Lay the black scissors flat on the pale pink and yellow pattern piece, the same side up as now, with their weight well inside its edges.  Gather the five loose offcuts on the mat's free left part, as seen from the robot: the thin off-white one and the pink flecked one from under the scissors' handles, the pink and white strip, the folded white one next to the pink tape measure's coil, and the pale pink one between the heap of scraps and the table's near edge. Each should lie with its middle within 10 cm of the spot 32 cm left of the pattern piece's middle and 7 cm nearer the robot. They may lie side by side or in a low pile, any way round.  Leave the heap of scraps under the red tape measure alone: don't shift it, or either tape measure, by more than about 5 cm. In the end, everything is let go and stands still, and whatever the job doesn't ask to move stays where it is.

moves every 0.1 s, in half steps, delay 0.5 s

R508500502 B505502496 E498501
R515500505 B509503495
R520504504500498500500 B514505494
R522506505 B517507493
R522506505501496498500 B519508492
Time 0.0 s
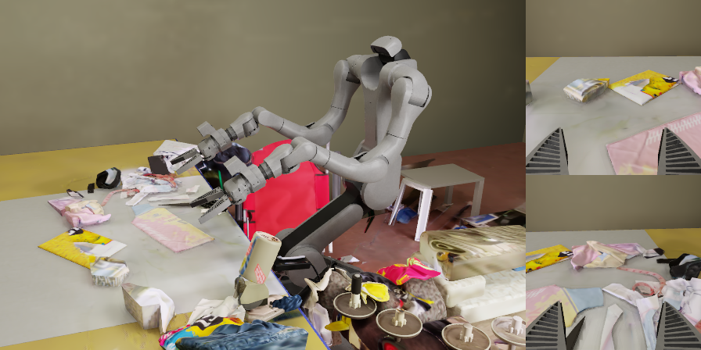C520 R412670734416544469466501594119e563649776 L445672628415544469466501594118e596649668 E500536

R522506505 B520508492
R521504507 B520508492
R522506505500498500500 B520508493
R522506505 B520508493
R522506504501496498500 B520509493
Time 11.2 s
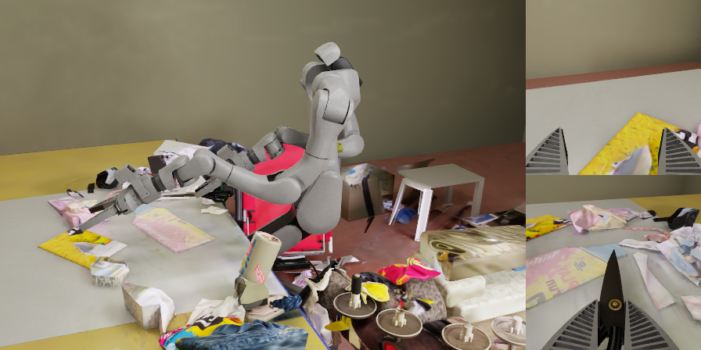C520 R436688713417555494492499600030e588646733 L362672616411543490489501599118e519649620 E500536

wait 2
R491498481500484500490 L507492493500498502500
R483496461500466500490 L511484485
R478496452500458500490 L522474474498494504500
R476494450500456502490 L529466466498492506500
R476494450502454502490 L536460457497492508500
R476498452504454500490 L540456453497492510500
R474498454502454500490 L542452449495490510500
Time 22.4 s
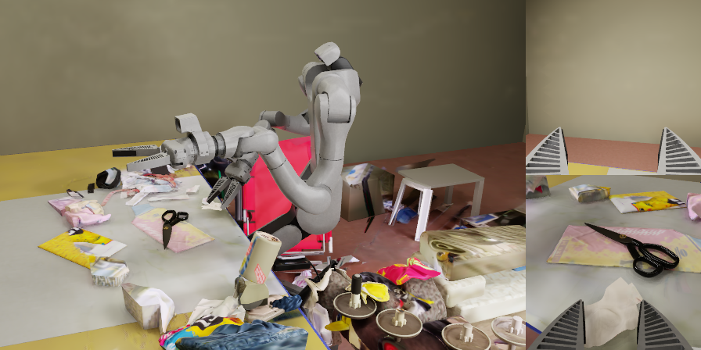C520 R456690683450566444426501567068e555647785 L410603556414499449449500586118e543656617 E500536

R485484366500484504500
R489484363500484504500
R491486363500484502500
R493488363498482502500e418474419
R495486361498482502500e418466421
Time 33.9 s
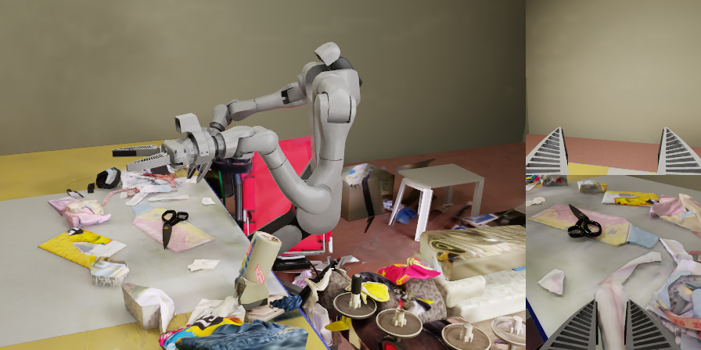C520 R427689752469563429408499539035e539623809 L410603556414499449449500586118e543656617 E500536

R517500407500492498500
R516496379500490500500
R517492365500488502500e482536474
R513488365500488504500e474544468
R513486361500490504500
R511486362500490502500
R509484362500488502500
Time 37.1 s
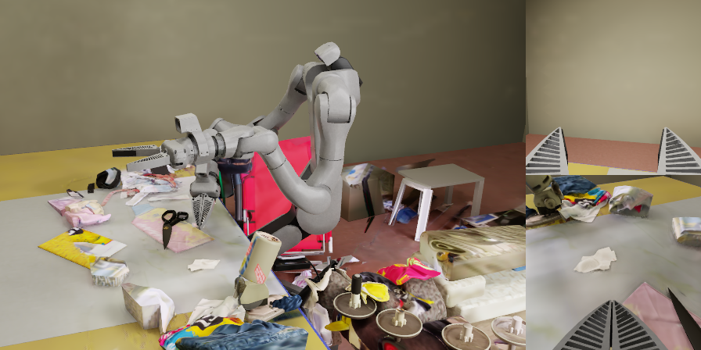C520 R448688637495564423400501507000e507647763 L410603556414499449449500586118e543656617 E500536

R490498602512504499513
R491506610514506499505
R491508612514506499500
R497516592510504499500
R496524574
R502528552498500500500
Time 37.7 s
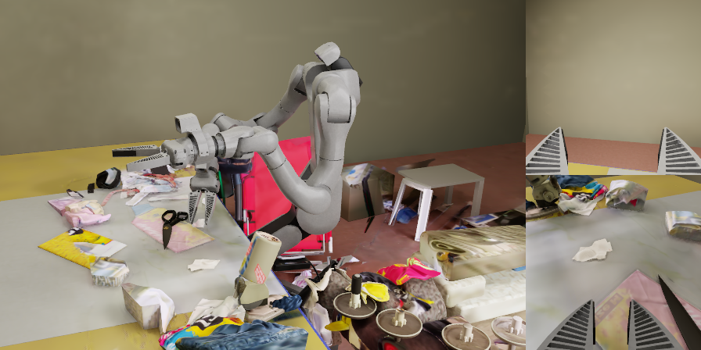C520 R446687650493568427400499509047e507645770 L410603556414499449449500586118e543656617 E500536

R500532544496500500500
R504526526
R503512510
hold
hold
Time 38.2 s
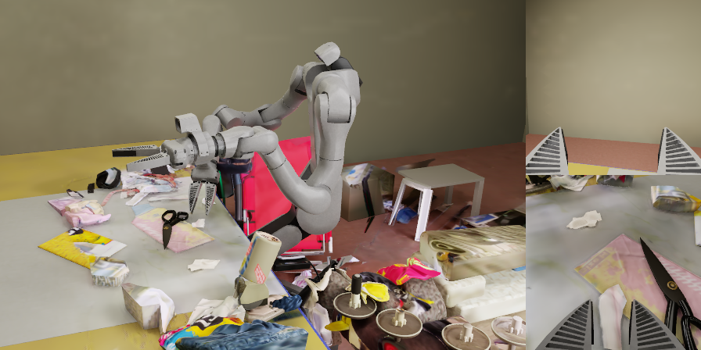C520 R443690672490572431401497511047e511640783 L410603556414499449449500586118e543656617 E500536

hold
R503514492498502498500
R503526484498504500500
R503528482
R505526484500502498500
R501518490
R498516494
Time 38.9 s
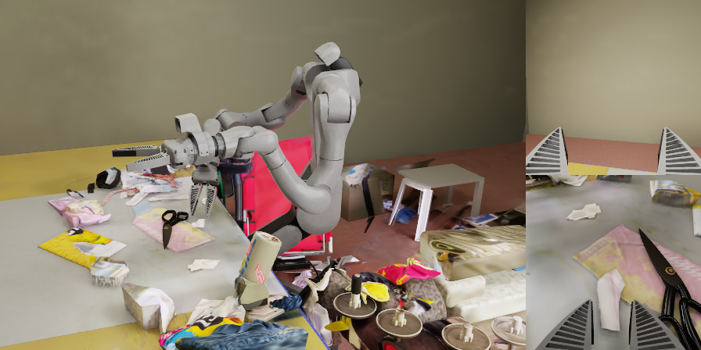C520 R443694674491571431401499512047e515640785 L410603556414499449449500586118e543656617 E500536

R498514498
R500508498
R500506498500502502495
R500508498500502502495
R500506498500500500495
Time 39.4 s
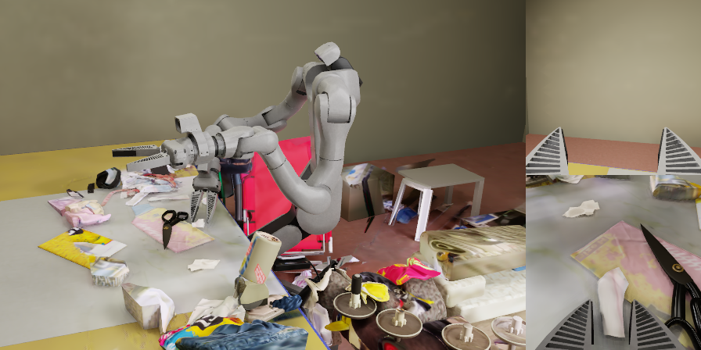C520 R444699671490571430401499514047e516643783 L410603556414499449449500586118e543656617 E500536

R500506500502500500495
R500504502502500500495
R500502502502500500495
R500502502502500500495
R498502502502500500495
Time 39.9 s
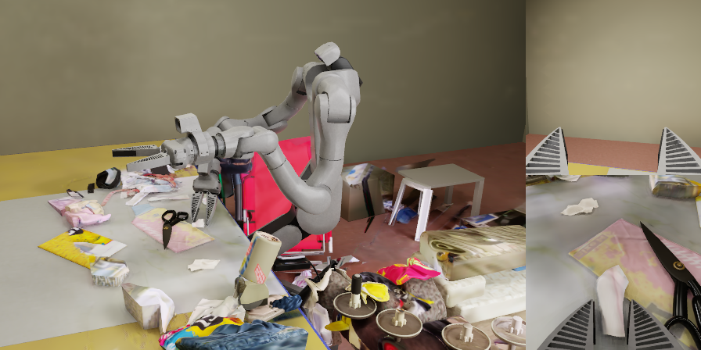C520 R444700671489571430401499514041e517643783 L410603556414499449449500586118e543656617 E500536

R498502502500500502495
R500502500500500502495
R500502500500502500495
R500502502500502500508
hold
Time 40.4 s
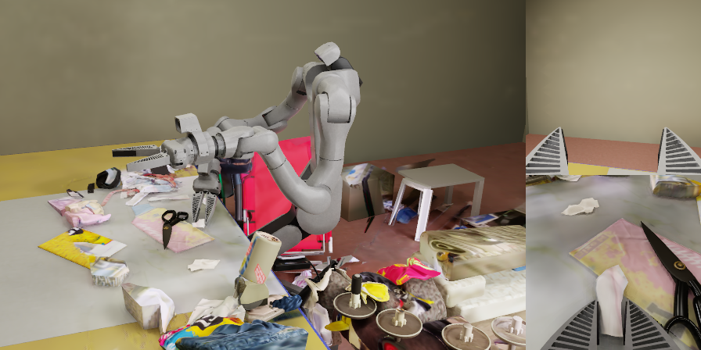C520 R444700671490571430401499514032e517643783 L410603556414499449449500586118e543656617 E500536

R500494502
R500484502
R500468500
R498456498
R498450494
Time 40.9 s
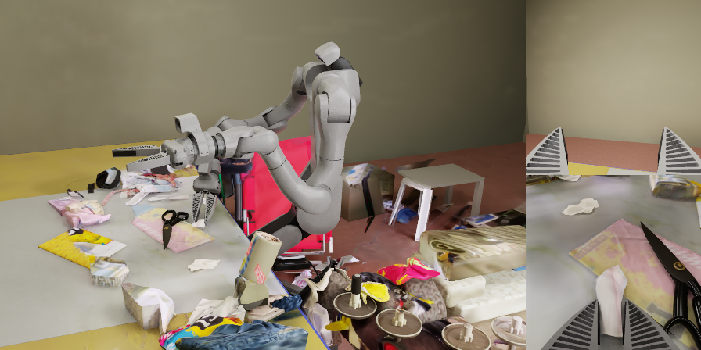C520 R444700671489571430401499514031e517643783 L410603556414499449449500586118e543656617 E500536

R499450490
R499466492
R498482494
R500492496
R500492496
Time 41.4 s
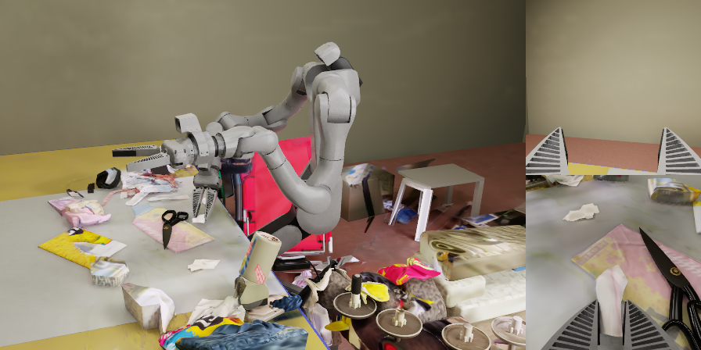C520 R444693671489571431401499515031e515642783 L410603556414499449449500586118e543656617 E500536

R500492496
R500496498
hold
hold
R504498470
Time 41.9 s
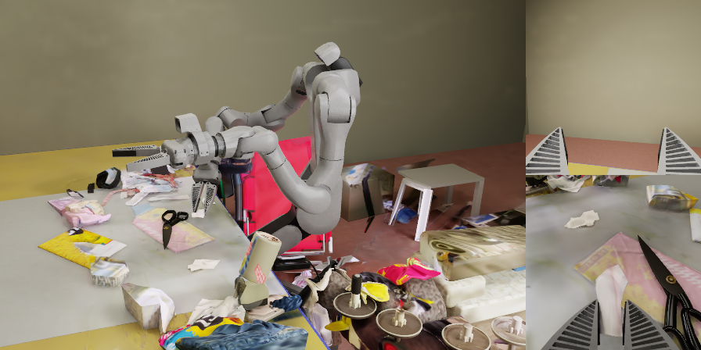C520 R444689670489571431401499515031e513642783 L410603556414499449449500586118e543656617 E500536

R507496442
R512494403
R510492378
R513488365
R511488360
R513488359
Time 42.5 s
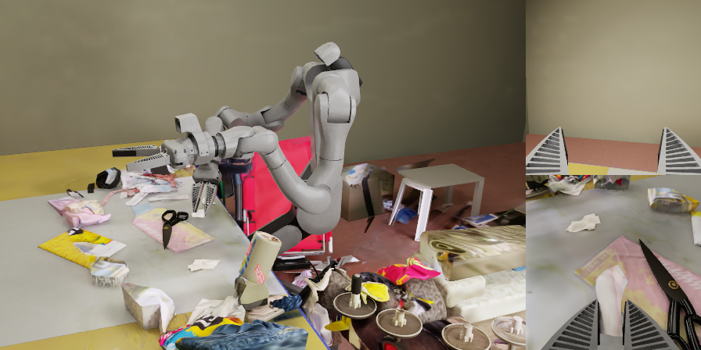C520 R445689664489571430401499515031e511643777 L410603556414499449449500586118e543656617 E500536

R513488361
R515488361
R515490361500502500500
R516498371
R517508383
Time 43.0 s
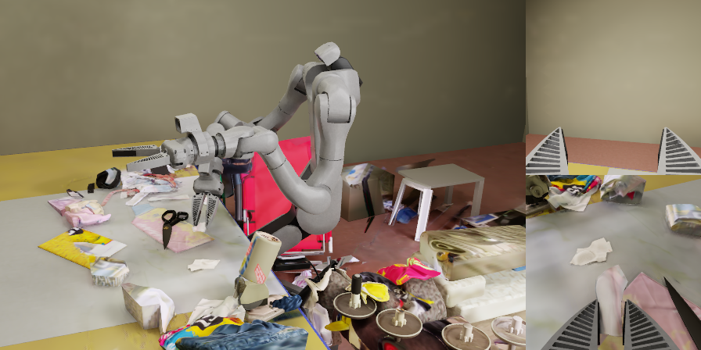C520 R449688632489571430401499515031e505647752 L410603556414499449449500586118e543656617 E500536

R510534427
R505556464
R499558492e506506504
R502546498e501504508
R496526504502502502514
